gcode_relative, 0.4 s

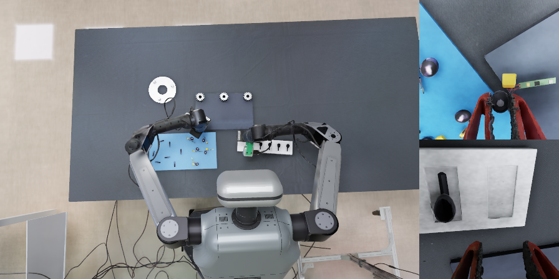R 365 -64 53, 7 14 -99, 9 99 14, 27. L 413 143 37, -1 -2 -100, 81 -59 0, 12. Camera 170 116 1482, 13 -1 -99, -4 -100 0

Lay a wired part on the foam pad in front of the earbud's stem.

T1 G91 G1 X-7.8 Y-10.0 Z-1.1 A-2.3 B1.2 C-0.2 S28.2
T2 G91 G1 X3.0 Y-0.1 Z-1.4 A0.1 B0.3 C1.9 S0.0
